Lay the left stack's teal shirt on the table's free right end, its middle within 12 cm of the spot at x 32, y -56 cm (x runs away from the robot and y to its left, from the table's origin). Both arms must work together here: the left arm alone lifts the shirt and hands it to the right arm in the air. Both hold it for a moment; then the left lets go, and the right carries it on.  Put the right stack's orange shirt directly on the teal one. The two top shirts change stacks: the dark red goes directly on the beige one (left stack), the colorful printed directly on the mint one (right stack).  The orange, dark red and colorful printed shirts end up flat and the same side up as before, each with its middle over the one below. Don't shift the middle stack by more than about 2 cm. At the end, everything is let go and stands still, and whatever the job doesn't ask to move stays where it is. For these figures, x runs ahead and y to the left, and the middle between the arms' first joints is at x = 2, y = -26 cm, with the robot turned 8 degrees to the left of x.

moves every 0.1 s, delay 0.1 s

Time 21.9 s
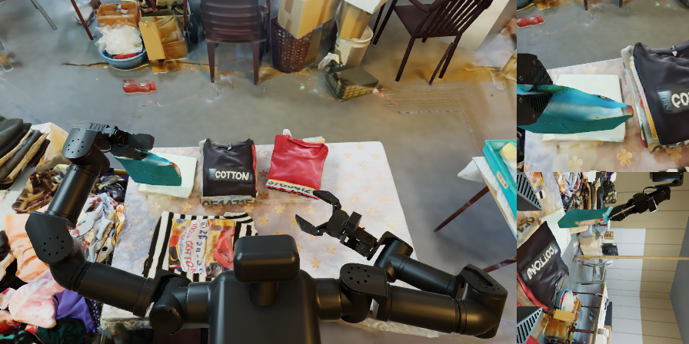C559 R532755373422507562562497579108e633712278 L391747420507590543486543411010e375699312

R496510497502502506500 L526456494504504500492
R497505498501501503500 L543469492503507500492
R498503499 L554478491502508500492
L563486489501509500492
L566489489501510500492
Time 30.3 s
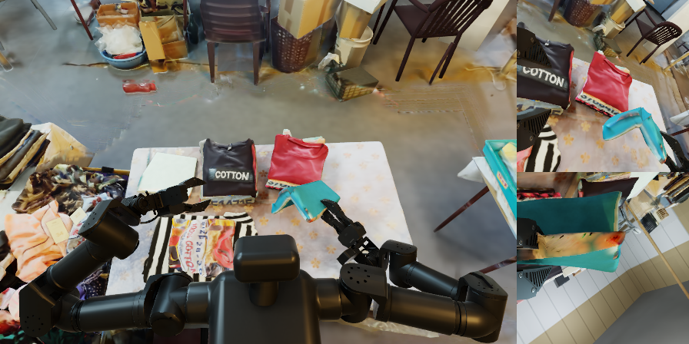C559 R557768376441503581538413531019e632711274 L455733370557561555530547417055e367726281

R554531479512506476490 L499528495500493474518
R549532480511506478490 L504530497499494474525
R546534481511505480490 L507531498499494473518
R533537483508503486490 L509532499499494473524
R524541486504502491490 L510532499498494473517e542525458
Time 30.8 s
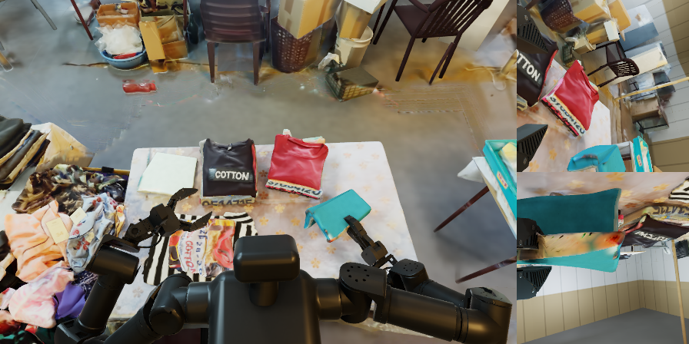C559 R582783366450505587503400507019e631709269 L455746369571530564557528423088e382758255

R516538481500500495490 L510531500498495474518e538519467
R515535476498500497490 L509531501499495475511
R517530468497500498490 L506524501499496481506
R519530463495500497490 L504517501498497487500
R519533462492500496490 L502507501499498495500
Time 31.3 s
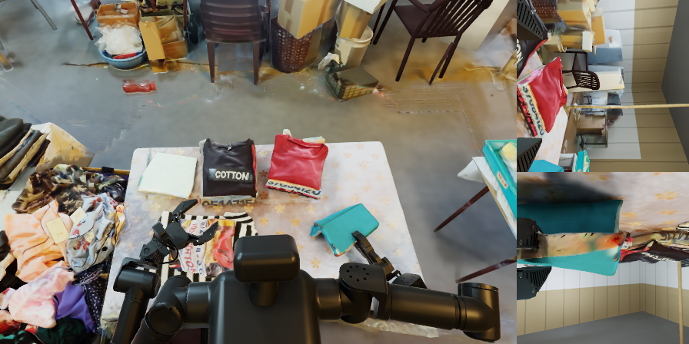C559 R591798355452506587497400505019e633714276 L458758369571502570570502429108e400768242

R517526468495500497490 L500503501
R513524475496499498490
R510524480496499498490
R507518487497500498490
R504512490
